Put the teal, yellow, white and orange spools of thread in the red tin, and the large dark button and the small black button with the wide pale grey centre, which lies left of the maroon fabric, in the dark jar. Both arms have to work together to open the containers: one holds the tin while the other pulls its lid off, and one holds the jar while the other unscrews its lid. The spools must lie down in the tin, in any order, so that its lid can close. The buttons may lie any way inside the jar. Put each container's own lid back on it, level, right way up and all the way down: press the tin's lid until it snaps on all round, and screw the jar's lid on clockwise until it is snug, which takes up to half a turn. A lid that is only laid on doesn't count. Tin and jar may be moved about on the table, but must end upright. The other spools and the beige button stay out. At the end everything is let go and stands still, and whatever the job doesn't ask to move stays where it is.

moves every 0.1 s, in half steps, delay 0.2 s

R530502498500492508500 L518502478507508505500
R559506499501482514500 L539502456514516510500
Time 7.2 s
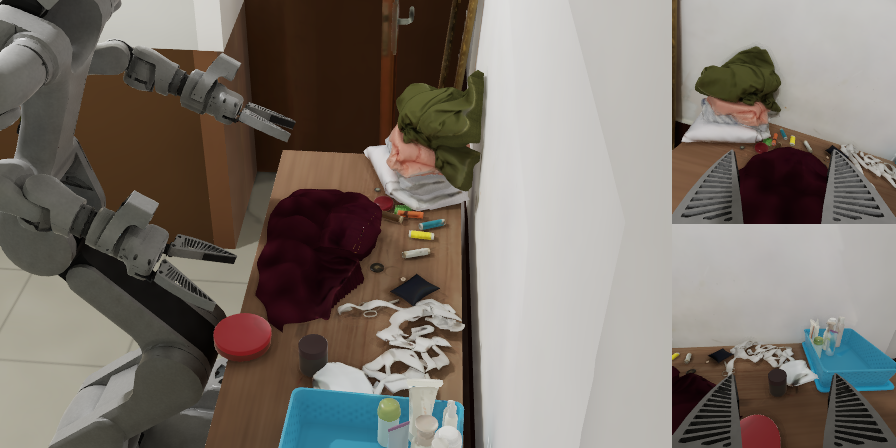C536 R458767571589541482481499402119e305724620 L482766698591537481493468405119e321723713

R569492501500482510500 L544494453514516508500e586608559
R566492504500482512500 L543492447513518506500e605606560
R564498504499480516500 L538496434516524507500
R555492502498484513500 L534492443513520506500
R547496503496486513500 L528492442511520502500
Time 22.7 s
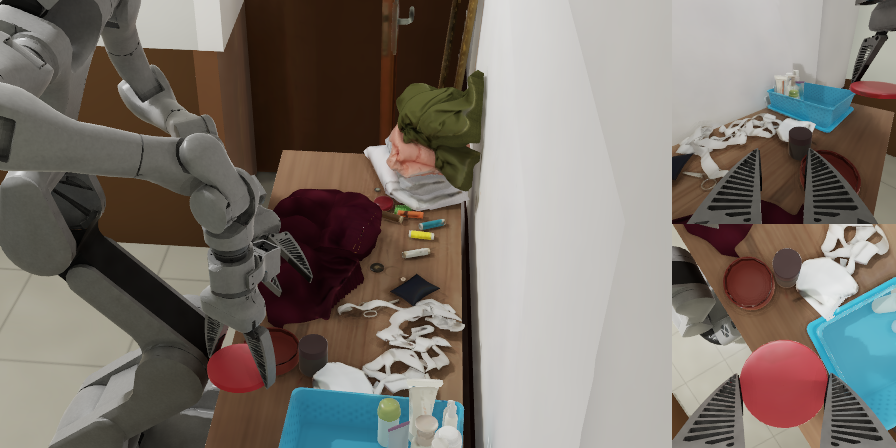C536 R467780532498600498581500441109e390671524 L486790599552536423417501444059e407756741

L530470543
L532468541
L532468541
L532468543
L530472539
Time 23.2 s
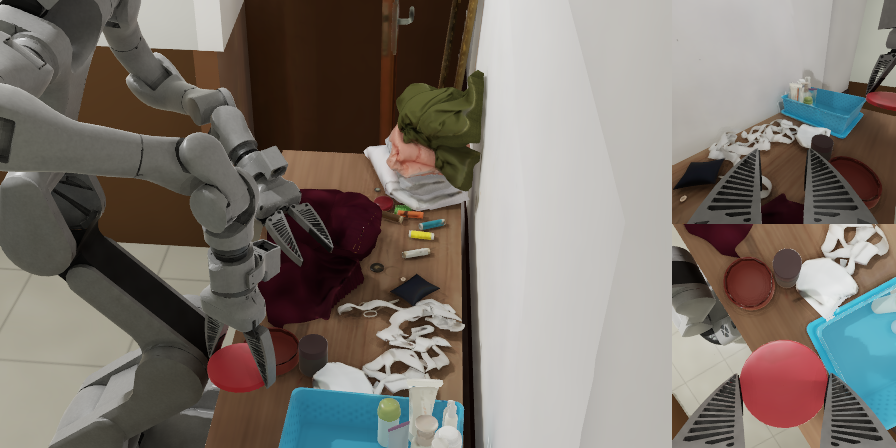C536 R467780532498600498581500441109e390671524 L496781610552537423417500444059e409750748

L515484524
L512486518
L512486518
L514486518e501496504
L508490513e500498502
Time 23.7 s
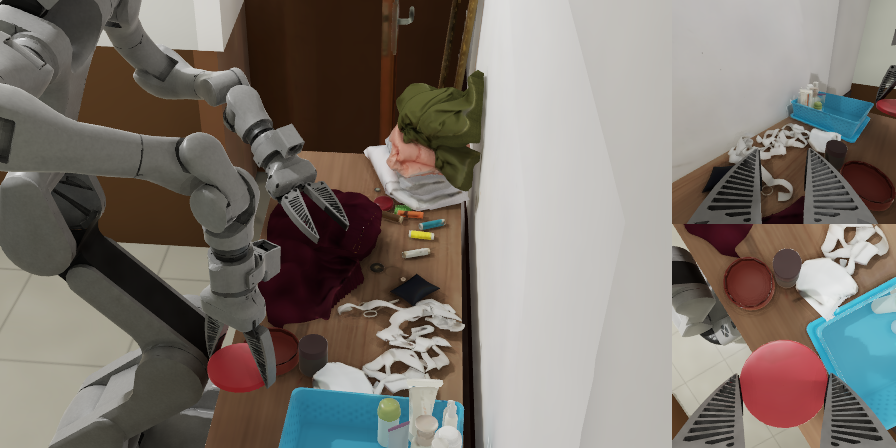C536 R467780532498600498581500441109e390671524 L504774619552537423417501444059e411747753

L506492509
L504492509
L501494508
L499496504
L499496504
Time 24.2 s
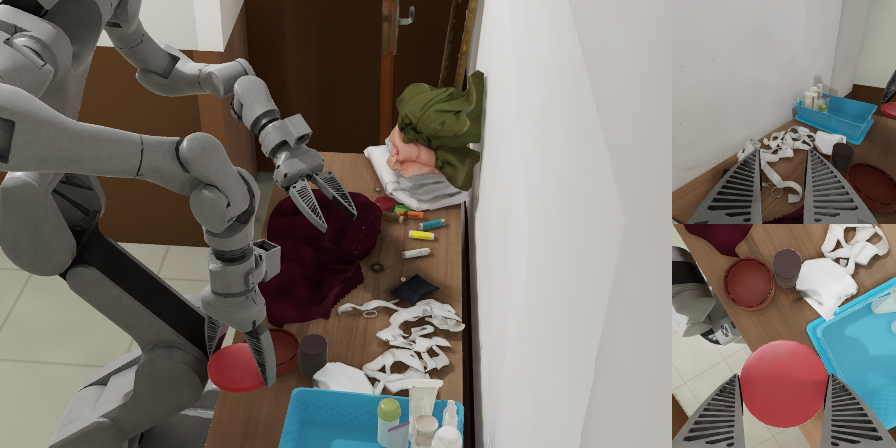C536 R467780532498600498581500441109e390671524 L507771622552537423417501444059e411745754

L501496506
L501498506
hold
L496504501
L496504499
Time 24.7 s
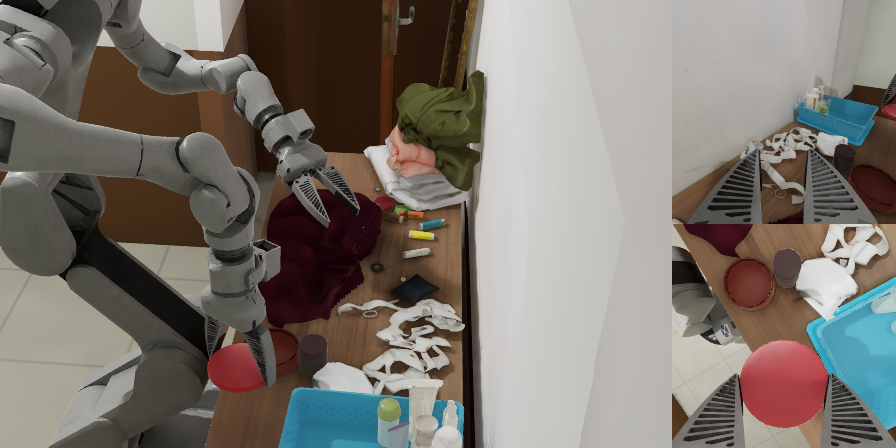C536 R467780532498600498581500441109e390671524 L508770624552537423417501444059e412745755

L496502499
L496502499
hold
hold
L497498494e504500499
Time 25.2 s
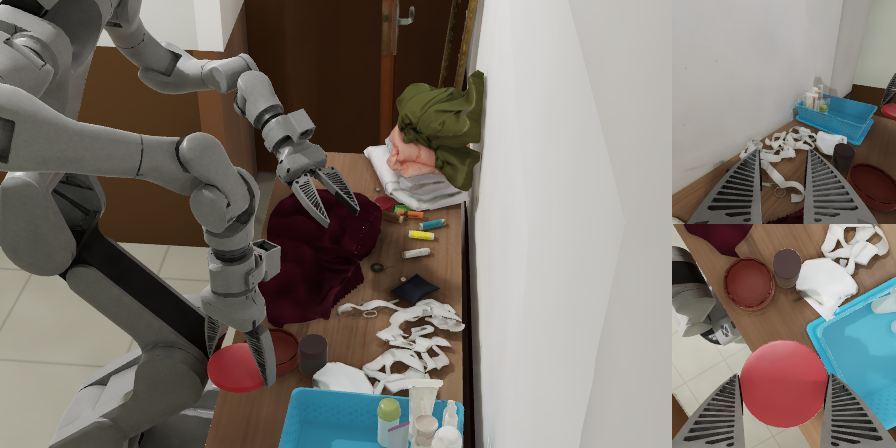C536 R467780532498600498581500441109e390671524 L508770624551537423417500445059e412744754

L495492483496502501500e509500496
L493482465493504503500e521500490
L494472448489506504500e532502484
L493460432485506505500e541500480
L489452421481508508500e550498474
L486444413479508508500e558494471
